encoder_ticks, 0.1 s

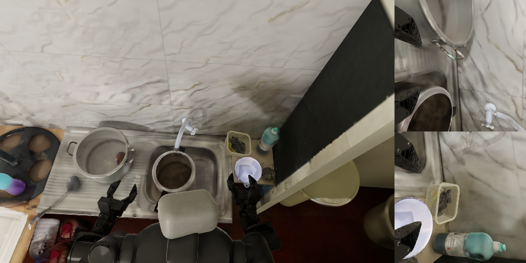R joints 46 -18 -8 -154 -32 30 -17, 368 -243 154, 92 4 -38, -2 -99 -14, 82. L joints 69 17 28 -150 30 13 -8, 293 305 147, 91 -17 -38, -18 -98 0, 71. Camera 10 -23 1280, 46 1 -89, 5 -100 2
2576,1841,1957,301,1678,2393,1860,82,2837,2238,2370,340,2384,2194,1953,71

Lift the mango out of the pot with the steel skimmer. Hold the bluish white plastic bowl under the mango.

2568,1833,1936,291,1615,2423,1815,77,2896,2264,2433,371,2444,2145,1929,63
